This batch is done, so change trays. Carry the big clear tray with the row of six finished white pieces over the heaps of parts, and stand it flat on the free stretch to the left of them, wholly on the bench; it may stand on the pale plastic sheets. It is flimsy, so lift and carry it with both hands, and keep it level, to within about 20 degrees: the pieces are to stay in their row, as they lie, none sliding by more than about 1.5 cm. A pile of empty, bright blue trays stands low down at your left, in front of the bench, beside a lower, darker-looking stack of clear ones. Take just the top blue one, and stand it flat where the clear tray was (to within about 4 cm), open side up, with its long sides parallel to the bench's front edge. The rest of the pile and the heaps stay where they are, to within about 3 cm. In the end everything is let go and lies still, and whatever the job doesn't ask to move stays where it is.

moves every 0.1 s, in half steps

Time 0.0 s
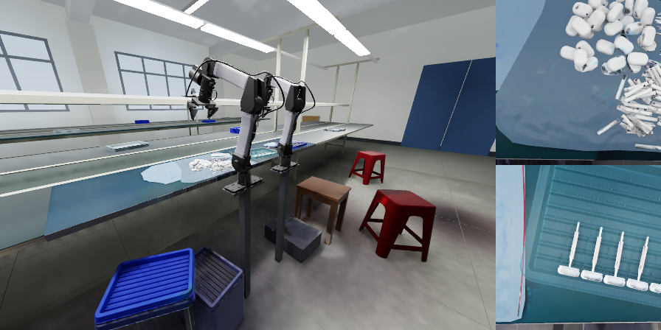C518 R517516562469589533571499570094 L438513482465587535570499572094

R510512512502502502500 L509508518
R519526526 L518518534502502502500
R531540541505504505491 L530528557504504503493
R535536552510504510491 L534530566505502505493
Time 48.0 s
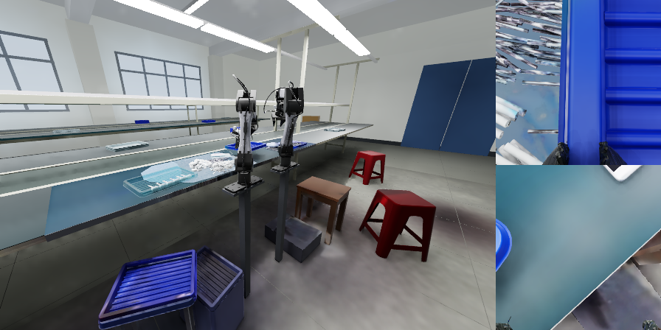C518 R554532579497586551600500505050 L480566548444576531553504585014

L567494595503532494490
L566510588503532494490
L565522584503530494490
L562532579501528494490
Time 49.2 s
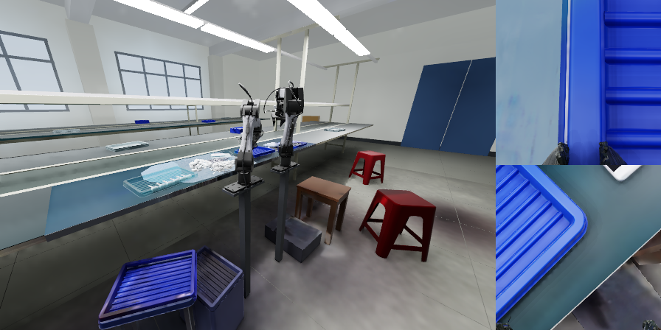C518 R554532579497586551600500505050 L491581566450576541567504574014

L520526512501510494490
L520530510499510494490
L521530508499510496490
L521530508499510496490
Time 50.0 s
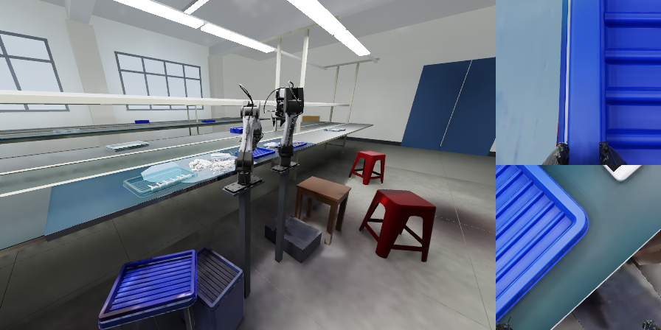C518 R554532579497586551600500505050 L491585567451576542567502574014

L517514505497510495490
L518514503497510495490
L516514503497508495490
L514510501496506497490
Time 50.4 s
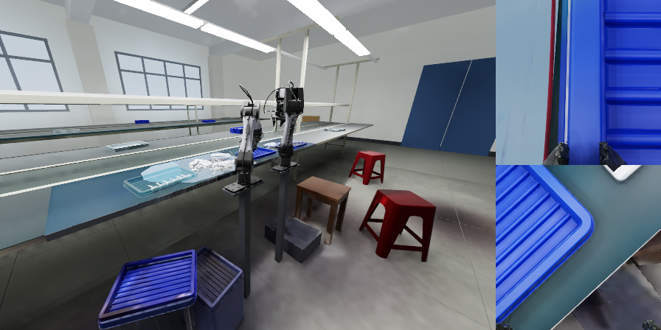C518 R554532579497586551600500505050 L493586567453577543569501573014

L508508500
L505504497
L503504496
L503504496
L501504496
L503502496
L503502496
L501502496
L501502496
L501502496
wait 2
L500498500500500500540
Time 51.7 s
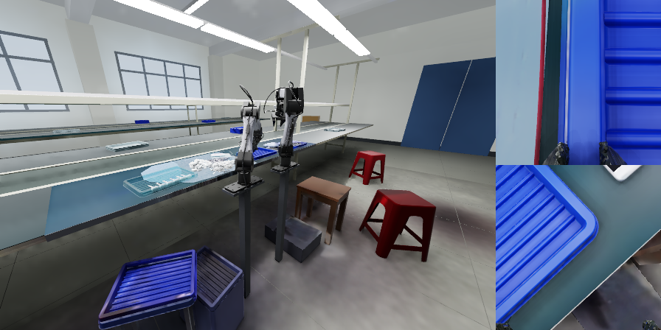C518 R554532579497586551600500505050 L494586567454577544570501572019

L500496500500500500540
L498492502500500500530
L493484507
L488480510506496499500
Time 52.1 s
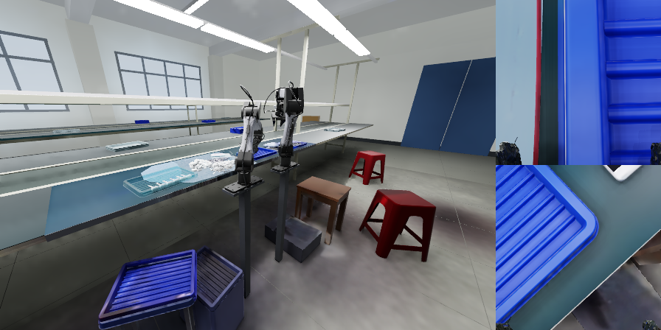C518 R554532579497586551600500505050 L495588566455579541572505569053

L487476512508494500500
L487450516513494498500
L486424518516494499500
L488394518516494499500
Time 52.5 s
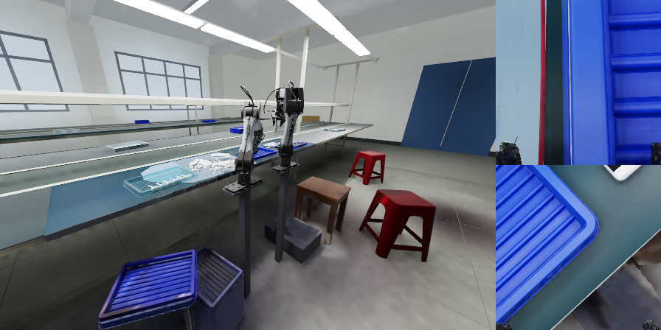C518 R554532579497586551600500505050 L495588565455580540572506569053

L488364518516494499500
L488336518516494499500
L487354516519494498500
L486354508515494499500
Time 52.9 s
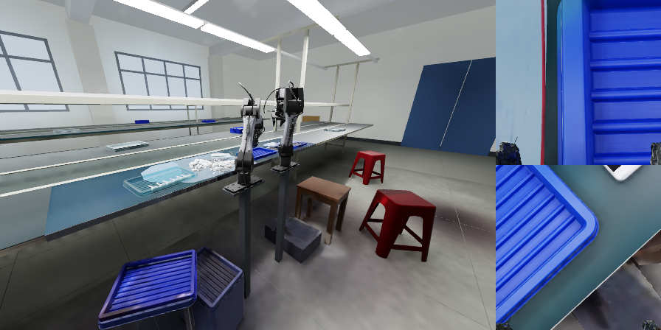C518 R554532579497586551600500505050 L495574568455579541572505569053

L496368487510494500500
L507364477510494500500
L504386478513492498500
L496404487515490499500
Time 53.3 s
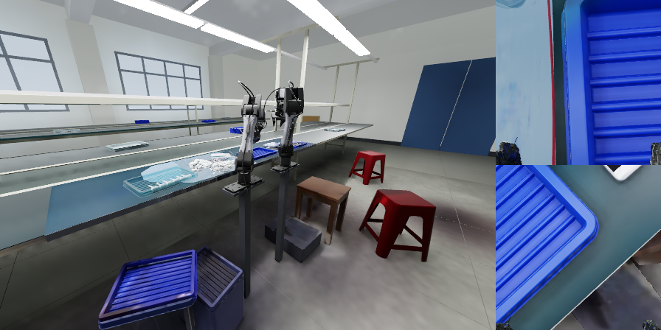C518 R554532579497586551600500505050 L499565565456580540574508567053

L483424495517488497500
L478436500519488498500
L479438502521488498500
L479436504521488498500
